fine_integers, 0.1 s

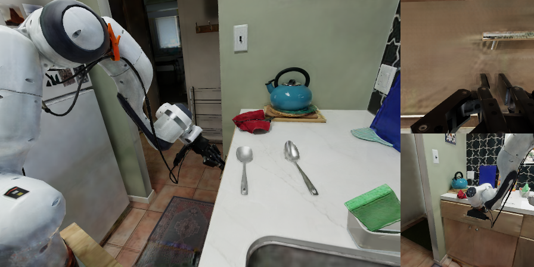R 600 -104 -82, 23 -66 -71, 95 32 2, 19. Camera 6 -451 398, 72 55 -43, 57 -82 -8
60040,-10380,-8226,14362,19753,-5640,1880

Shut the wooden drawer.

61274,-12566,-8830,14111,19881,-5773,1851
